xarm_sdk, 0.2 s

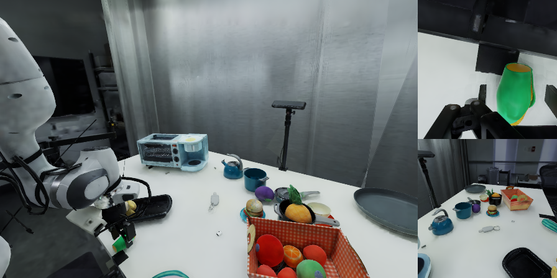R 272 154 28, 1 1 -100, -22 98 0, 70. Camera 144 -400 515, 71 65 -29, 66 -75 -7
arm.set_servo_cartesian([271.9, 153.7, 28.4, 179.8, 0.8, -167.4])
arm.set_gripper_position(677)

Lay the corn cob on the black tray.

arm.set_servo_cartesian([276.2, 155.1, 22.7, 180.2, 0.1, -167.4])
arm.set_gripper_position(674)
